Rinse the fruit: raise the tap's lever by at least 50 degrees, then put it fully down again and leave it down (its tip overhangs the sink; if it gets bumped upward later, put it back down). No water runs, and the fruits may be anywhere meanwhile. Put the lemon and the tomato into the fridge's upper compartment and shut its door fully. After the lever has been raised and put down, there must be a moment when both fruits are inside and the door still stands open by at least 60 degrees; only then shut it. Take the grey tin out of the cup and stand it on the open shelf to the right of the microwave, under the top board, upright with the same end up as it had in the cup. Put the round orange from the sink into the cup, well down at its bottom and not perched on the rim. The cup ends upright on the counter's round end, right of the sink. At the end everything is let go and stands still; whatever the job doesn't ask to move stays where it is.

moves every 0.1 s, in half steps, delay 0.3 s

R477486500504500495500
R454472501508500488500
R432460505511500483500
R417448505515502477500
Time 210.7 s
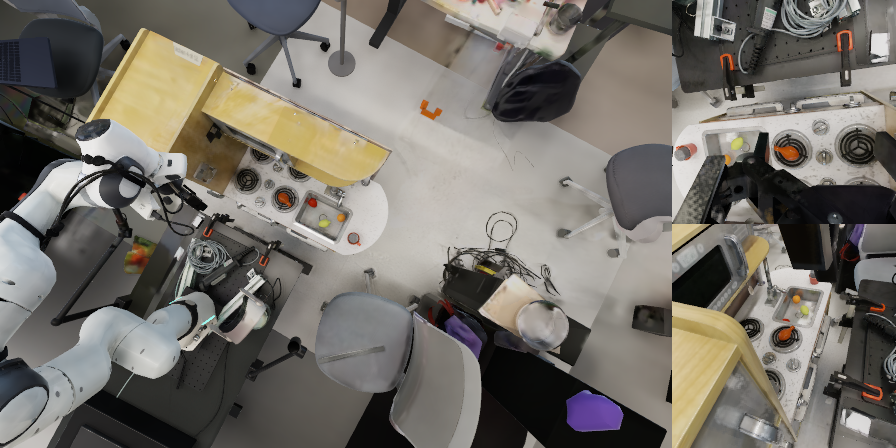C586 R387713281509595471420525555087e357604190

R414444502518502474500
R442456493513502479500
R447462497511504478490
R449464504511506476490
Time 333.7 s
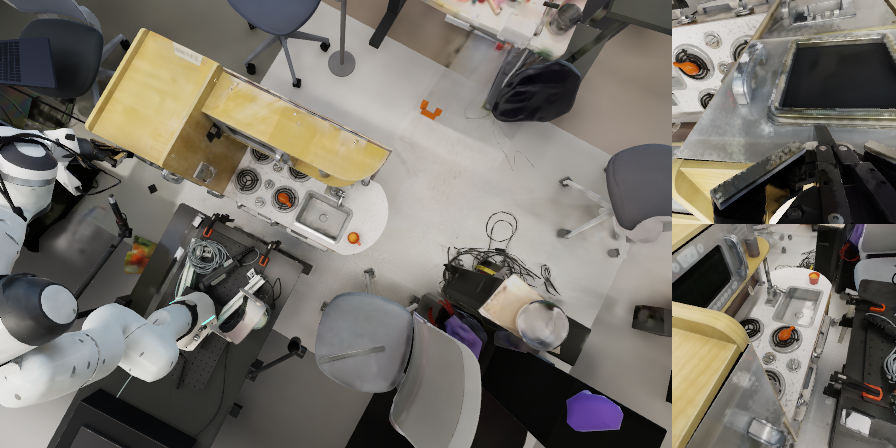C586 R331717324536591522422517560000e361609214

R514502529
R516498530
R517498528
R517498528
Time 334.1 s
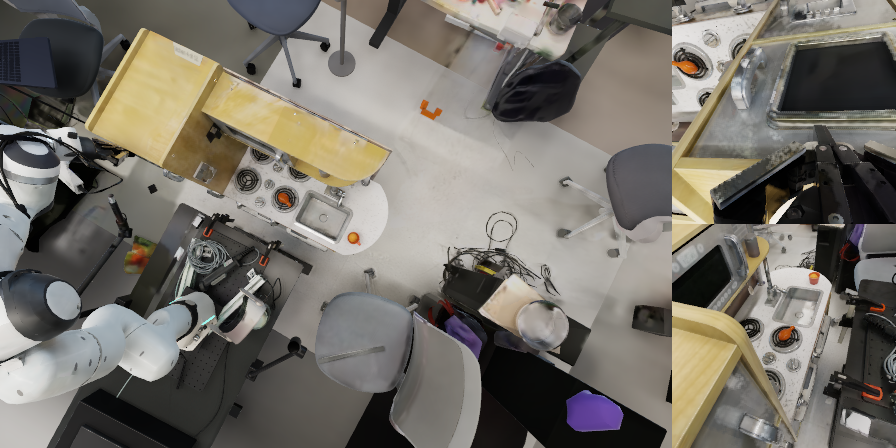C586 R331718324536591521422517560000e362610215

R519496528
R509492513
R499486496
R486472477506500500514
R473458459506500500514
R462436451504500501540
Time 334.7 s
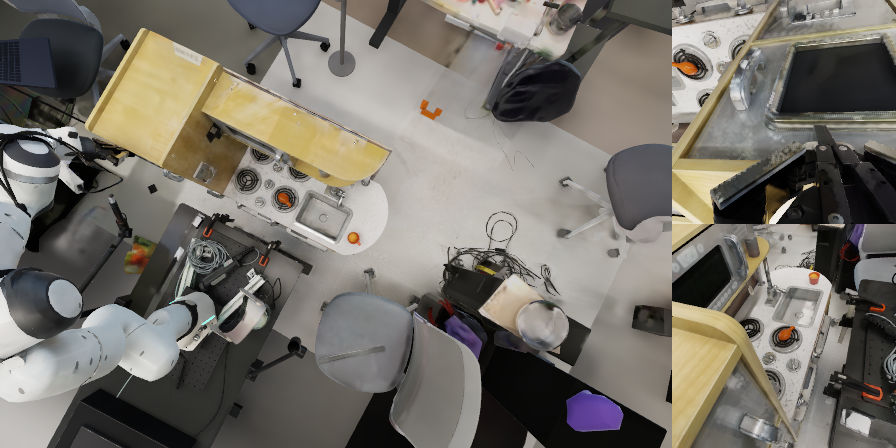C586 R330719325535591521422517560000e361610215

R463422447502500499540
R476426453501498498540
R487436461499498496540
R498462470499498498540
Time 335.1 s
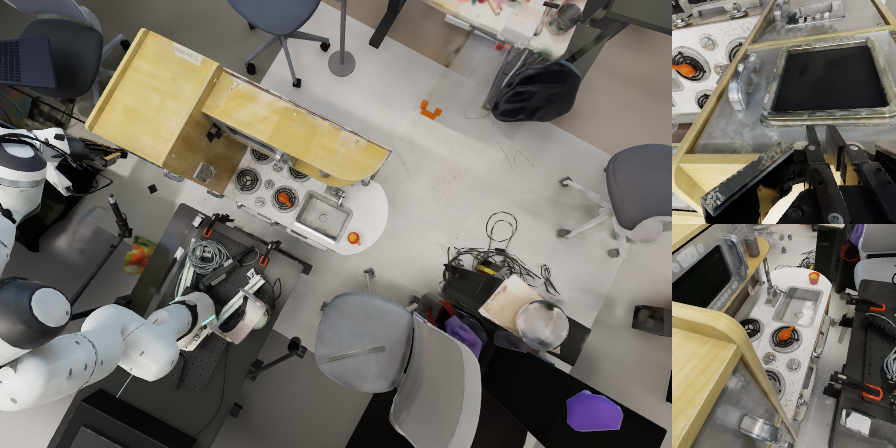C586 R324711322534591523422514561022e357608210

R505484476496498499540
R508498481496498499537
R507506483494498500527
R507510483494498500518
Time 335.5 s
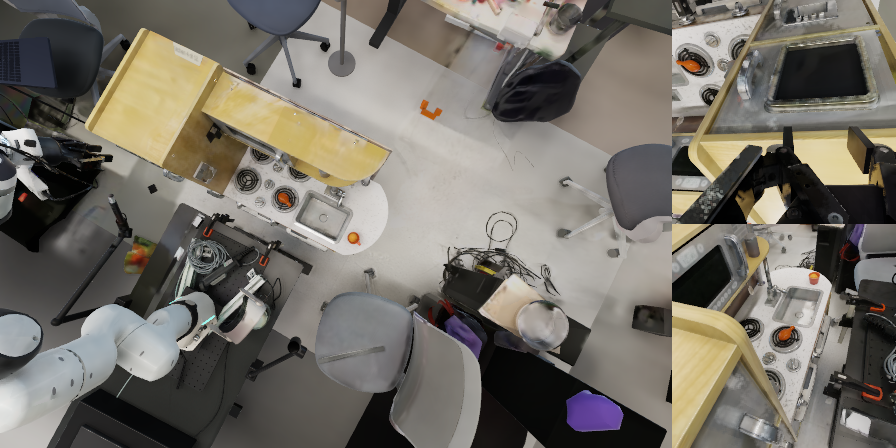C586 R321702319536590525422514561060e352606202

R507510483494498500508
R508506488
R507502492
R504500495
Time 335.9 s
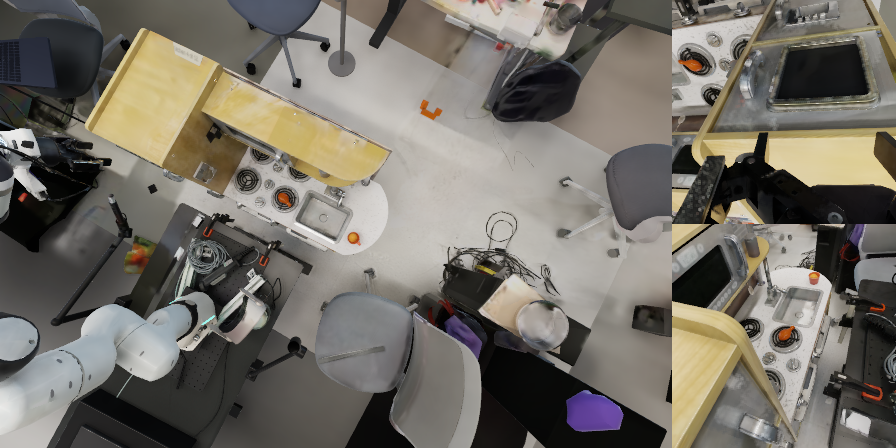C586 R321703318535590524422515560087e351606201

hold
hold
hold
hold
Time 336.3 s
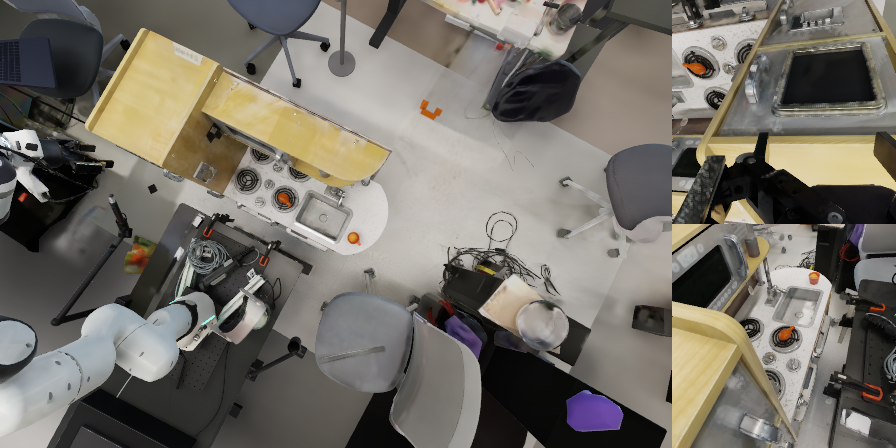C586 R323703317536591522422516560087e350606200

R499500504
R499500504
R497500503
R497500503
